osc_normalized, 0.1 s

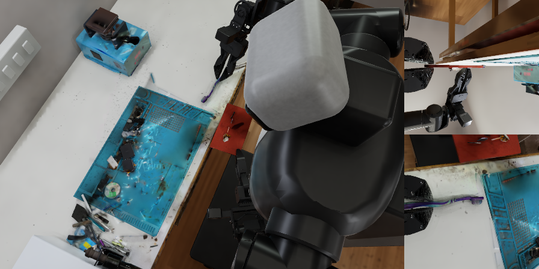R 301 -326 25, 13 49 -86, 96 -26 -1, 10. L 135 -88 15, 51 -86 0, 0 0 100, 4. Camera 125 238 959, 15 -33 -93, -92 -40 0

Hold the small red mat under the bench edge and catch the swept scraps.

[-0.003, -0.003, -0.019, 0.000, 0.000, 0.000, 1.00, 0.012, 0.028, 0.001, -0.002, 0.001, 0.014, 1.00]
